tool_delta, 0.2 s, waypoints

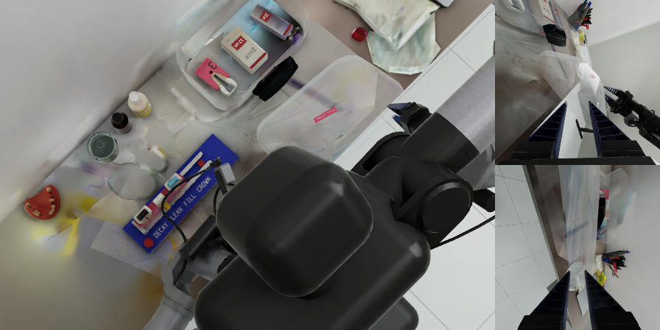R 312 1274 361, -45 73 52, -45 -69 57, 29. L 85 1309 254, 56 29 78, 39 -92 6, 44. Camera 1439, 0 98 19, 100 0 0

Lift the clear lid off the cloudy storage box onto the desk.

R501497523507500500471 L500475509502497493456
